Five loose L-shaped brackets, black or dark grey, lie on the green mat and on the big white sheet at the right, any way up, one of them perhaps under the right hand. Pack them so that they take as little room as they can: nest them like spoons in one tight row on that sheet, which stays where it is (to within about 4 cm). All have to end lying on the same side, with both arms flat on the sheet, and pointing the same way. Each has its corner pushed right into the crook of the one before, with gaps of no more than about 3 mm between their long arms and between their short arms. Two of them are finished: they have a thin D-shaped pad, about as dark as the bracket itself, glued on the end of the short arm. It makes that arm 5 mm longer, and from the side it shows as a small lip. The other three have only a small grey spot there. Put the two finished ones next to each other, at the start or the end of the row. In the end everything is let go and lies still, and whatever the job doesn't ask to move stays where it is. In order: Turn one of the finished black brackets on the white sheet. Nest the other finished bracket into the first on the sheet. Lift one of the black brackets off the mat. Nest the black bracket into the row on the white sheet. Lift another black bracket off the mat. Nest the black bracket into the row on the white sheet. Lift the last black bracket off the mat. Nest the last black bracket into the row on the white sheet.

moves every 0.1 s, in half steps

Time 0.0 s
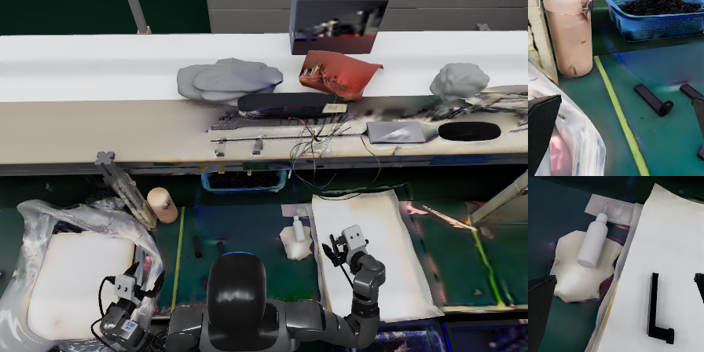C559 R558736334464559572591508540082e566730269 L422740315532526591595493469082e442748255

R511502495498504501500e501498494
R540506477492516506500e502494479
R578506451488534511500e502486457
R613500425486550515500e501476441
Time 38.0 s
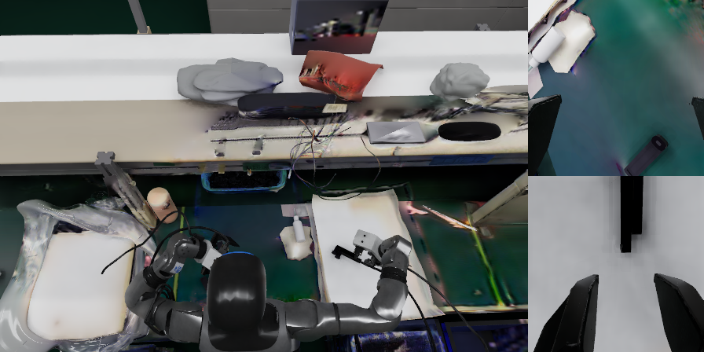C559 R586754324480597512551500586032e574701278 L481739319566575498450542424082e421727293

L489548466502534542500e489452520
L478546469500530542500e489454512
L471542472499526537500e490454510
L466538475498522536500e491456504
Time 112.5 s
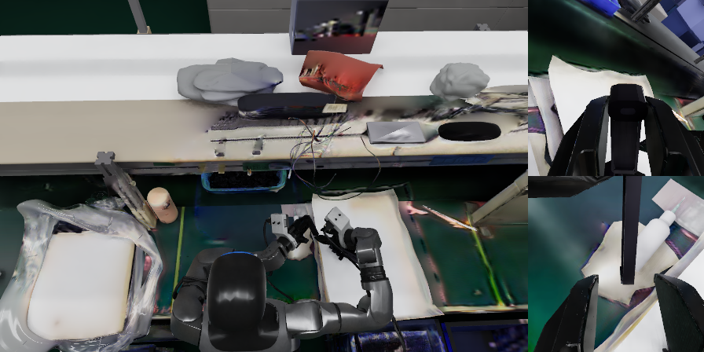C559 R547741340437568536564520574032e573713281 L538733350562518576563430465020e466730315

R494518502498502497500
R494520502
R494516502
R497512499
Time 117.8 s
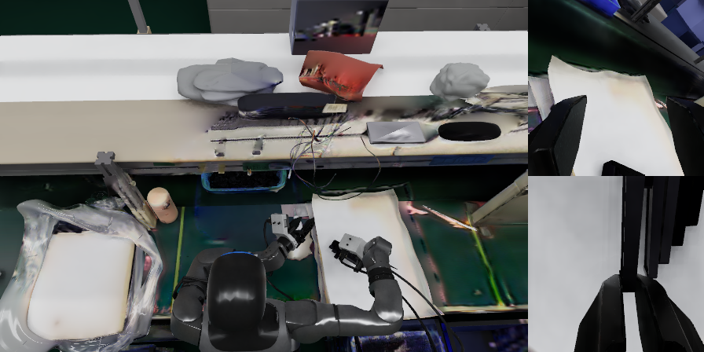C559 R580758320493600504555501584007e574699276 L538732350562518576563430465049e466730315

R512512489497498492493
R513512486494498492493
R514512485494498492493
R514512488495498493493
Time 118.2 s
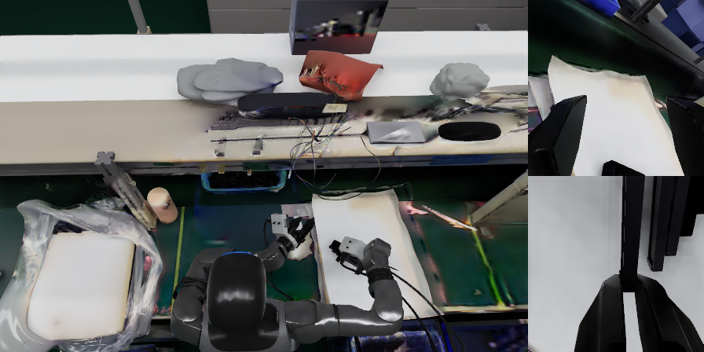C559 R582759319497600502553500585007e574699276 L538732350562518576563430465049e466730315

R510508493
R505506494
R504504495
R504502495
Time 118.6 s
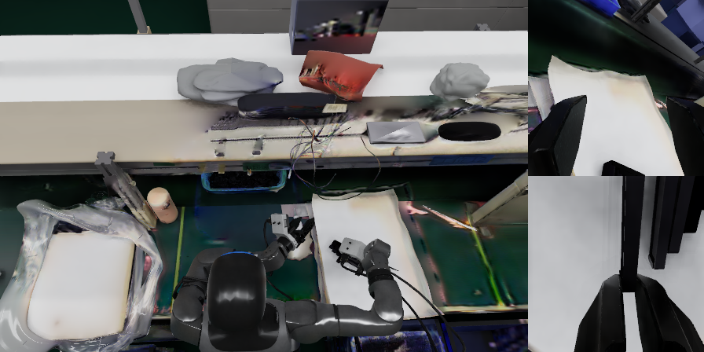C559 R583760318498600501553500585007e574699276 L538732350562518576563430465049e466730315

R502502496
hold
hold
R517506496498502497493
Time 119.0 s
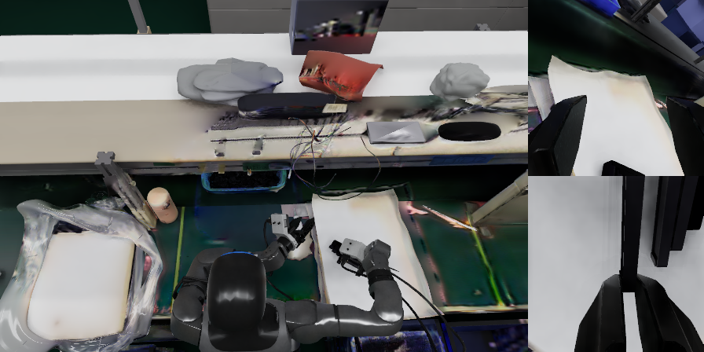C559 R583760318499600501553500585007e574699276 L538732350562518576563430465049e466730315

R533510492
R536516489495500496493
R531522488493500497493
R517526496
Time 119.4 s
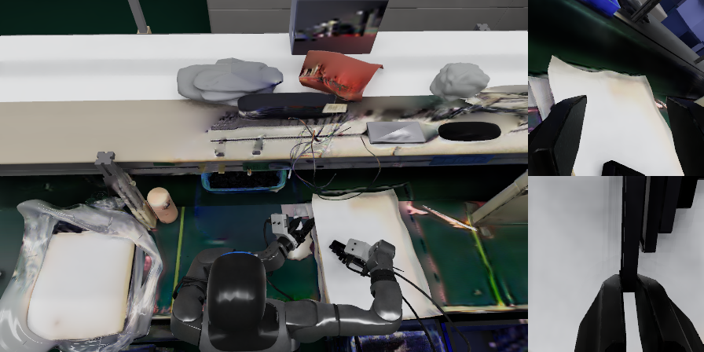C559 R588762318500600501553499585007e574701277 L538732350562518576563430465049e466730315

R511528495
R507520493
R507514495
R503512501
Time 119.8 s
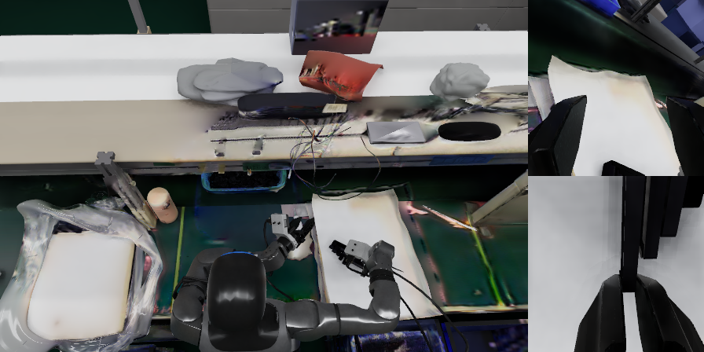C559 R588765319500600500553500585007e574705278 L538732350562518576563430465049e466730315

R501508502
R500506500
R498504501
R499504506
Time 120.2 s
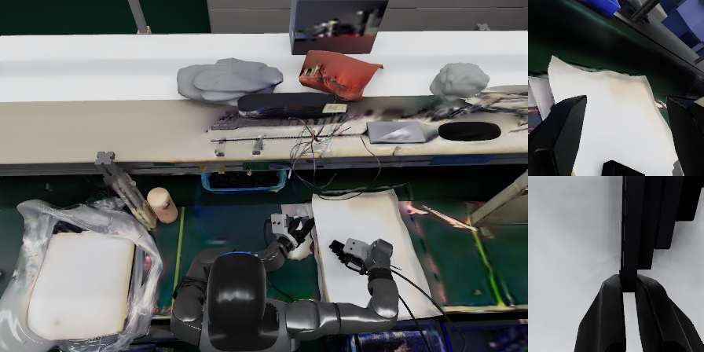C559 R588766320500600500552500585007e574706279 L538732350562518576563430465049e466730315

R499504503
R501502502
R501502502
hold
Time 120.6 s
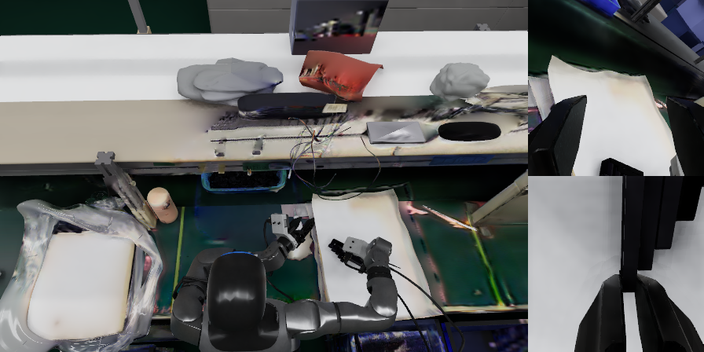C559 R588767321500600499552500585007e573707280 L538732350562518576563430465049e466730315

R501502502
hold
hold
hold
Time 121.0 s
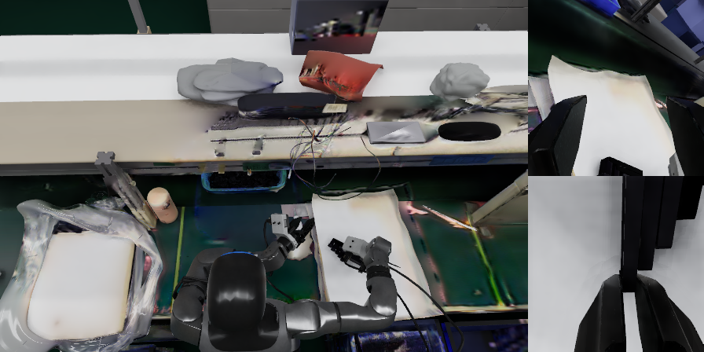C559 R588767322500600499552501585007e573707281 L538732350562518576563430465049e466730315

hold
hold
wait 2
R498500501
R498500504
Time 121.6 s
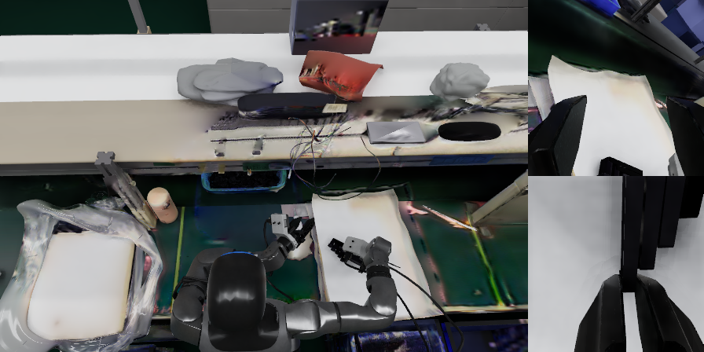C559 R588767321501600499553501585007e573708281 L538732350562518576563430465049e466730315

R498500504
R497502502
R498502501
hold
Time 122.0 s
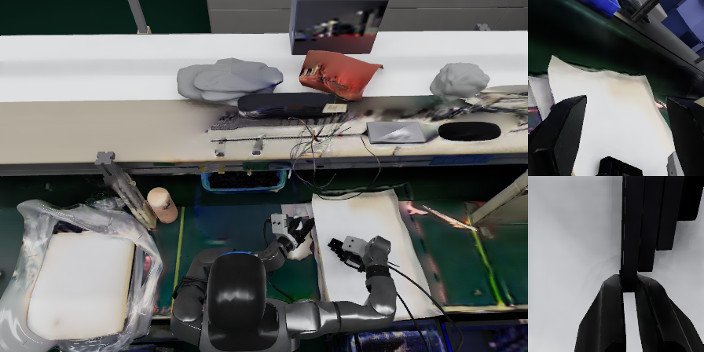C559 R587767322501600498553501585007e573708281 L538732350562518576563430465049e466730315

hold
hold
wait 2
R501500502502500499526
R501500502502500499526
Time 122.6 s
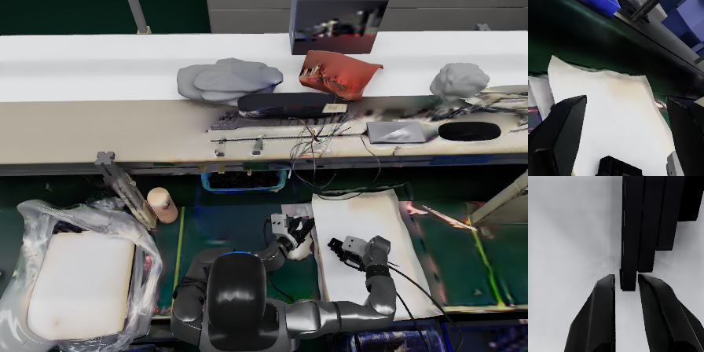C559 R587767322501600498553501585022e573708281 L538732350562518576563430465049e466730315

R502492499500500500519
R503486498
R503464498
R503448501
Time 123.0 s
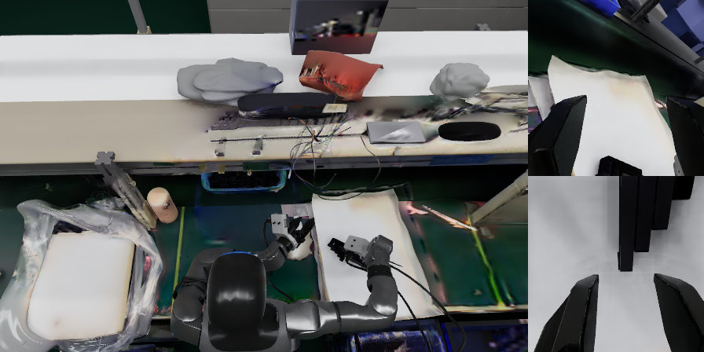C559 R589763321503600497553501585032e573705281 L538732350562518576563430465049e466730315

R493436505503502505500
R486430512507502507500
R472434526512510514500
R458442541517516517500
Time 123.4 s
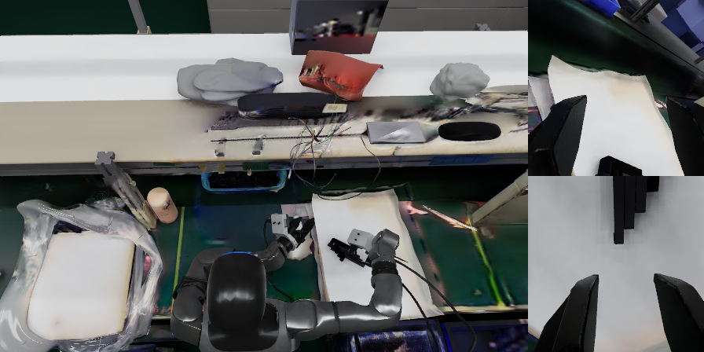C559 R587752323499600501556499583032e573698280 L538732350562518576563430465049e466730315

R450456551519522521500e496484515
R455464543515522519500e496488515
R459476533511520519500
R476494511504514512500
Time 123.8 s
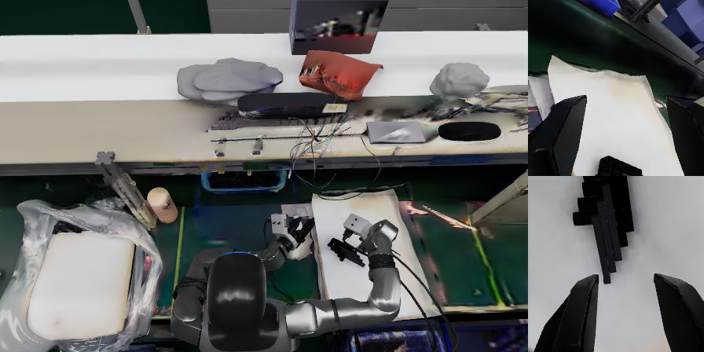C559 R580746331490599512565497576032e573697283 L538732350562518576563430465049e466730315

R479494512502510511500
R480492516504508509500
R479490519507510510500
R485492510503508508500
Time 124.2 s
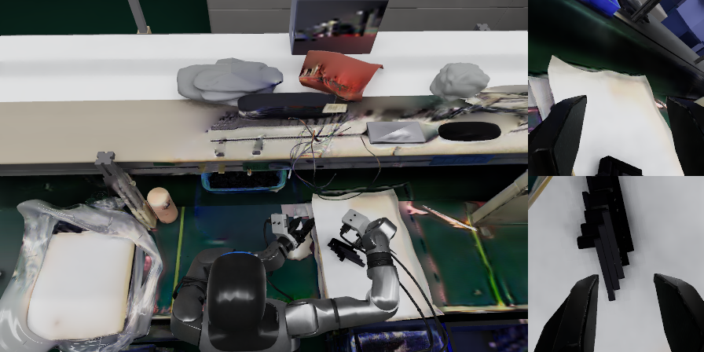C559 R577744334486598515570499572032e572698284 L538732350562518576563430465049e466730315

R485492510503506508500
R485490513505504507500
R488494511503506505500e498490504
R488494511503506505500e496488505
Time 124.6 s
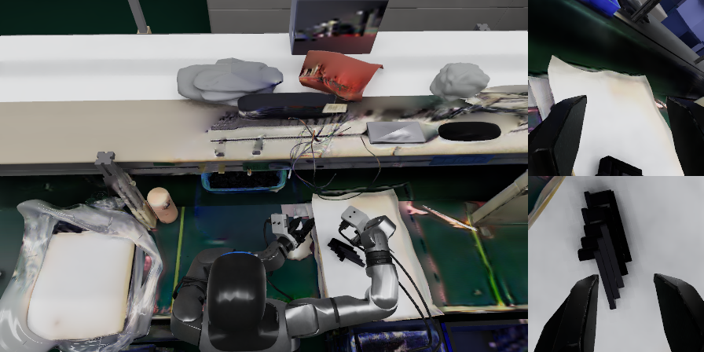C559 R575742336484597518572499570032e572698285 L538732350562518576563430465049e466730315

R487494509502504506500
R489500502499504506500
R496500501
hold
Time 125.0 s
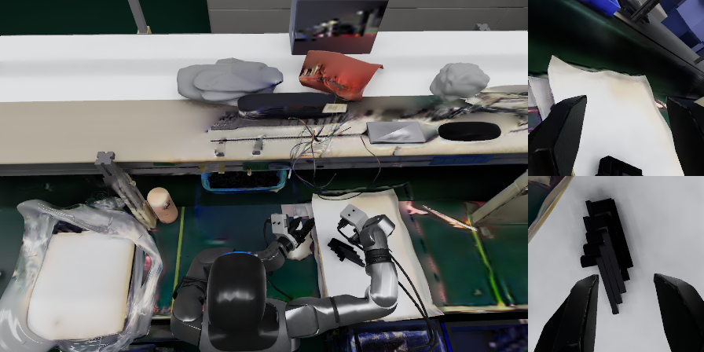C559 R574742337483597519573500568032e572697286 L538732350562518576563430465049e466730315

hold
R496500501
R496500501
hold
hold
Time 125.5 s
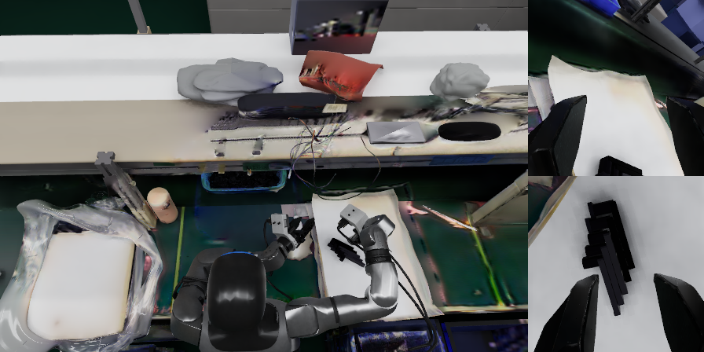C559 R574742337482597519573500568032e572697286 L538732350562518576563430465049e466730315

hold
hold
hold
hold
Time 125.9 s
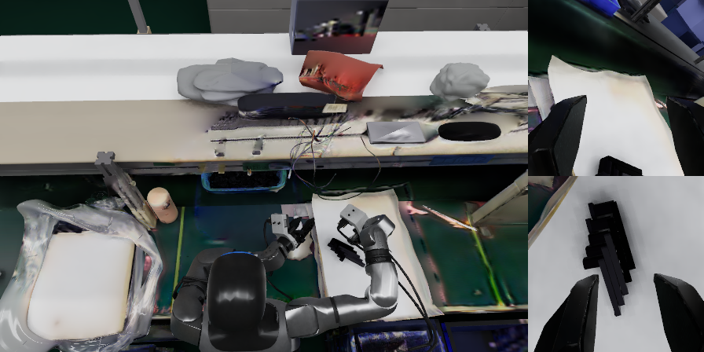C559 R574742337482597519573501568032e572697286 L538732350562518576563430465049e466730315

hold
hold
hold
hold
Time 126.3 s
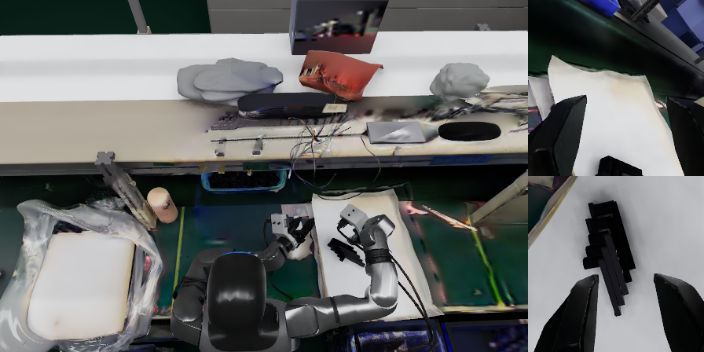C559 R574742337482597519573501568032e572697286 L538732350562518576563430465049e466730315

hold
hold
hold
hold
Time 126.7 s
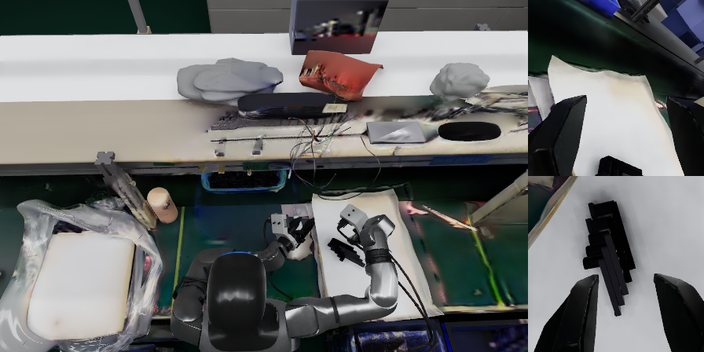C559 R574742337482597519573501568032e572697286 L538732350562518576563430465049e466730315

done
